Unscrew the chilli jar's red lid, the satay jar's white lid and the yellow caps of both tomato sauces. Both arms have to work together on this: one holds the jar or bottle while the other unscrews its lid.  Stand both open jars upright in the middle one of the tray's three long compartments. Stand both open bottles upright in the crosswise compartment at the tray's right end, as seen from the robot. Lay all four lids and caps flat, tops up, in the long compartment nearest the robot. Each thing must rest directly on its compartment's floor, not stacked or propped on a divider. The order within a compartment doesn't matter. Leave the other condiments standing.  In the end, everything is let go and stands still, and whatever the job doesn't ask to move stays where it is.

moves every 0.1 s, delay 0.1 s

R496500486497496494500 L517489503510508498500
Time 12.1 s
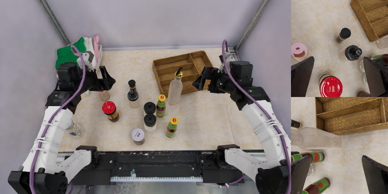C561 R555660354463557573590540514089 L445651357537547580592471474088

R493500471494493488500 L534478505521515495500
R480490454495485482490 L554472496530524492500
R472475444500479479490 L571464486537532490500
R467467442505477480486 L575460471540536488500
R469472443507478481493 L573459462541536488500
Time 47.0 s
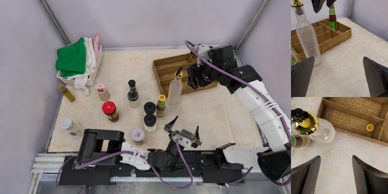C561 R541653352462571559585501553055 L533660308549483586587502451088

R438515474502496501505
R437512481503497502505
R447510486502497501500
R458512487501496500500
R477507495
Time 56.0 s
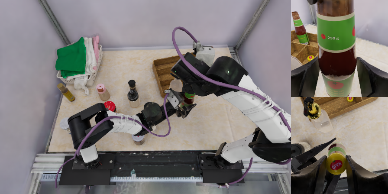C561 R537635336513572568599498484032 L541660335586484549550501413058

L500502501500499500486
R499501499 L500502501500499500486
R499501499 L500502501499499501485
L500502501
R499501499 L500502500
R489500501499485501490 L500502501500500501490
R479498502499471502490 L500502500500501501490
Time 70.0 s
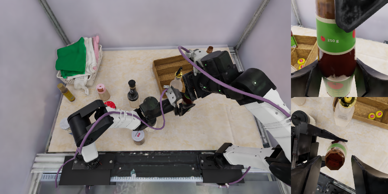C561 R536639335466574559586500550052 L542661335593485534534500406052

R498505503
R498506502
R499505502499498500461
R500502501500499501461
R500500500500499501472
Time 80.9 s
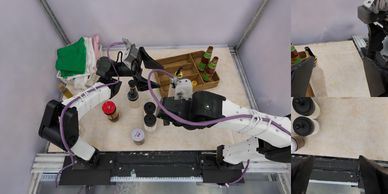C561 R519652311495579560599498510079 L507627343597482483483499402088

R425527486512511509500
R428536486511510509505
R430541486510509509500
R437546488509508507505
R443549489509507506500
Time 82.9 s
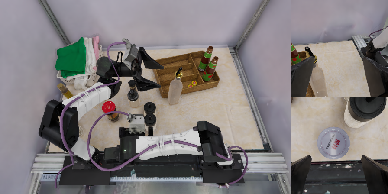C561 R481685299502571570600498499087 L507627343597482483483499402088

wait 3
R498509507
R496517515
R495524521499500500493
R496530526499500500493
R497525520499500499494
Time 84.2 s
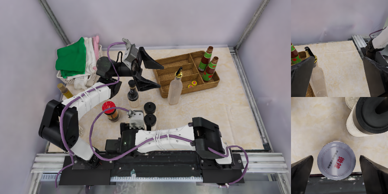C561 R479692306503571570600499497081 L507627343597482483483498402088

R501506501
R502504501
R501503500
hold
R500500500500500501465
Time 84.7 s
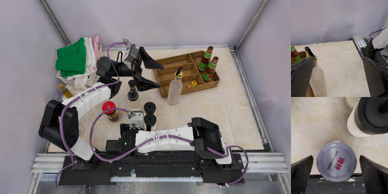C561 R479693306502571570600498499081 L507627343597482483483498402088

R501500500500500501465
R501500500500500500475
R500499499500500501485
R500499500500500501485
R500499500500500501485
hold
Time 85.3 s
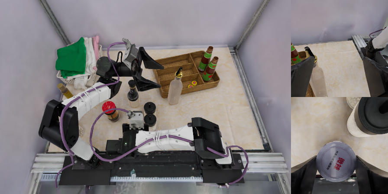C561 R479694306502571570600498499062 L507627343597482483483498402088

hold
R500480501501500502490
R499460503503499503490
R507437496500485501490
R515414488497471499490
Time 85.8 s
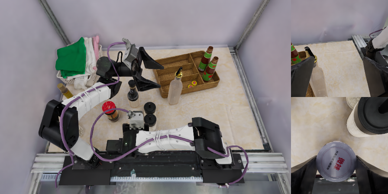C561 R480693305502572570600496501062 L507627343597482483483498402088

R525395483496458500490
R536389480496450499490
R547401483501451499490
R553417486504454498490
R565439495506467499490
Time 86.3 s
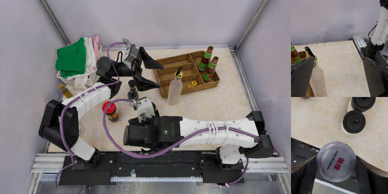C561 R492659301471575560590500543062 L507627343597482483483498402088

R573450503507478501490
R576466523505503503490
R577477541503524505490
R563486553502541505490
R551493556502550504490
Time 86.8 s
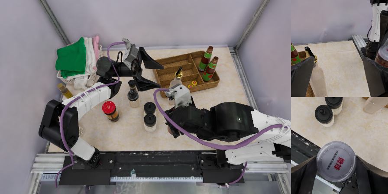C561 R522645307466573559586499550062 L507627343597482483483498402088

R538491555504552504490 L509508501504497497500
R530486556507552505490 L518515502508495494500
R521483548508544505490 L532536495508495493500
R515484541508536505490 L541554487507496494500
R507485526507521504490 L541564477506497496500
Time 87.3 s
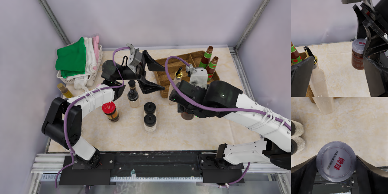C561 R536649324508576565600494494062 L513634342597480485484500401088

R502484516506510504490 L537564471505497498500
R499481510507504504490 L525551470504499499500
R499479509508503504490 L516539472502501500500
R498479509508503504490 L507518483503501499500
R498479509508503504490 L502504491505500497500
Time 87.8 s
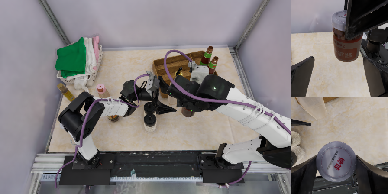C561 R538651327515576563598494484062 L525661330598485484483493402088

R498479509508503504490 L500495496506500496500
R499482509507502503490 L500494496506500496500
R500488507506502502490 L500495495505500497500
R501494504503501500490 L499495495504500497500
R500498502 L499496495504501498500
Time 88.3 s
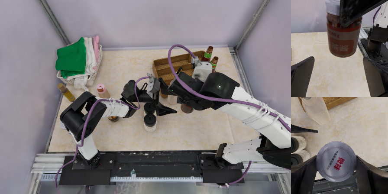C561 R537646329514573567598498481062 L525661330598484484484496401088

L499496495503501498500
L500496497
L500497497
L500498498
hold
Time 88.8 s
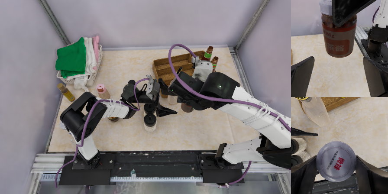C561 R537645330514572568598498481062 L525660329597483484483499401088

hold
L510499498
L521499496
L534498495
L544498499
L543502504498497502494
L539505507497496503494
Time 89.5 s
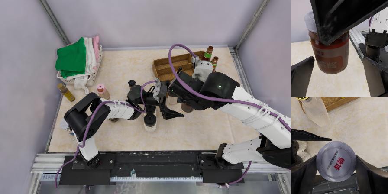C561 R537645330514572568598498481062 L534658325596481479479502402087

L525507509497496503495
L516505510497496503500
L508505511498497502500
L506504509498498502500
L506503508
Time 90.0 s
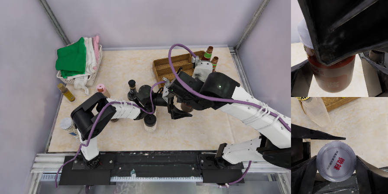C561 R537645330514572568598498481062 L541659325597482481481500402082

L505502508
L504503507499498501464
L502503505499499501464
L501502503499499501474
L500501502499500501486
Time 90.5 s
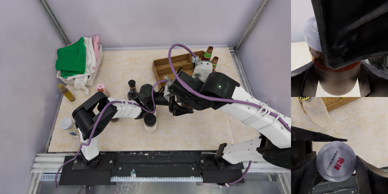C561 R537645330514572568598498481062 L542659326597483483482499402061

L500501501499500501486
L500501501499500501486
hold
hold
R495500500499490501490
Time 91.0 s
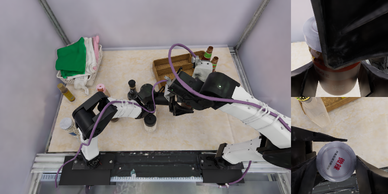C561 R537645330514572568598498481062 L542659326597483483482499402061

R490499500499481501490
R489499499499466501490
R488499495499454501490 L499502497
R487499490499444501490 L499502494500504500490
R486499488499438499490 L498500493501504500490
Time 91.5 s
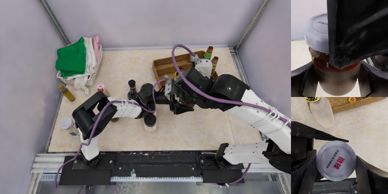C561 R537645332496571570600502504061 L543659329598483488487498401061

R484500485500433497490 L498501492501504500490
R482502483500428495490 L498502493501504500490
R483503481501427496490 L498502493501503500490
R484504480502428498490 L498502494
R486502479503430500490 L498501496
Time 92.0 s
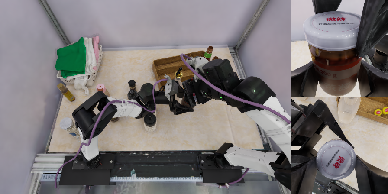C561 R536645331459574553582503558061 L543660328598484485484498401061

R487501479503432502490 L499500498
R488499481503435502490
R489496483503438504490 L500496501
R491494486502450505490 L500494502
R493493489501461506490 L500494502
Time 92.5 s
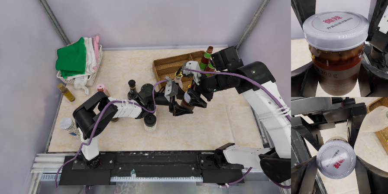C561 R535646329437576515528504596061 L542661326597485482482497402061

R494485493501480506490 L500494502
R494479496500495506490 L501490503502498497490
R493476495498507507490 L502487503503498496490
R492476495497514507490 L502487503503499496490
R498480504491520508490 L502488503503499496490
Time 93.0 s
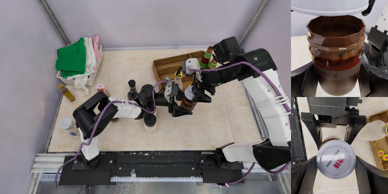C561 R535640330434575509513499599061 L542663326598486483482495402061

R504481512487523510490 L502488503503499496490
R517478533483531513490 L502488503503499496490
R529481551478537515490 L502489503503499497490
R540487557476540516490 L502490503502499497490
R544492553476539518490 L502493503
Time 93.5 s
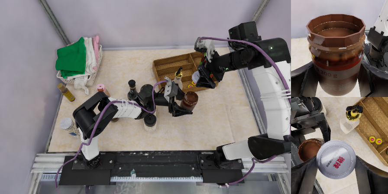C561 R547631349439572534555508583061 L542661326597485482482497402061

R545503545476536517490 L501495502
R545510542477534516490 L500498501
R518532542473530514490
R492551543468527512490
R464565538466524509490
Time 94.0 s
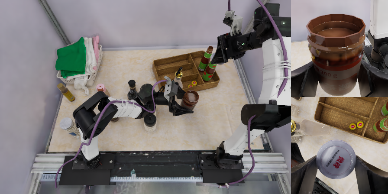C561 R566636369450575544583527549061 L542660326597483482482499402061

R449567537468522506490
R441564530472522503490
R439561525476523501490
R438561520479523500490
R436562516481523499490
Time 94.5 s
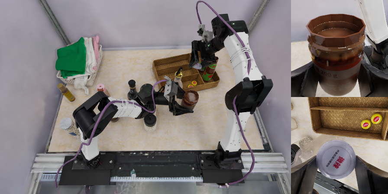C561 R549663382460588525591537516061 L542660327597483483483499402061

R440565510484521498490
R444570505485518498490
R462564495487512499490
R478555490488507501490
R491537489491504502490
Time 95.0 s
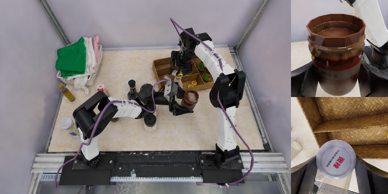C561 R529687385470594517595531494061 L542660327597483483483499402061

R494521491494503503490
R494512492495502503490
R495510491494501503490
R496508489494501503490
R496508488493501503490
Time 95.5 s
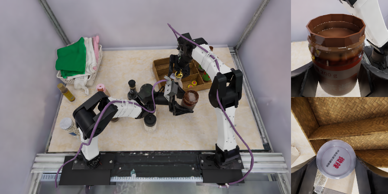C561 R529690386471594518595531492061 L542660327597483483483499402061

R497508488494501503490
R496505490495500503490
R496503493496500503490
R496498497498499503490
R498498498
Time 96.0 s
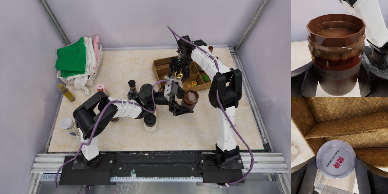C561 R528693383469594514594533489061 L542660327597483483483499402061

R499498499
hold
hold
hold
R501499502
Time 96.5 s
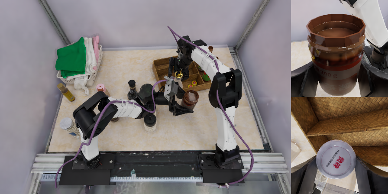C561 R528692382468594512594533489061 L542660327597483483483499402061

R500499503
R500499503
hold
hold
hold
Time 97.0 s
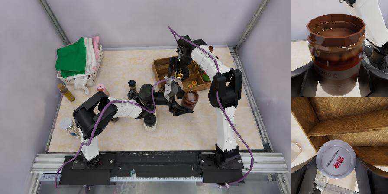C561 R528692383468594513594534489061 L542660327597483483483498402061

hold
R498501499501500499490
R496501497502499499490
R492502496503499500490
R490503495504498500490
R489510495505498500490
R489511497506498501490
R493516499506499500490
R497517500505500500490
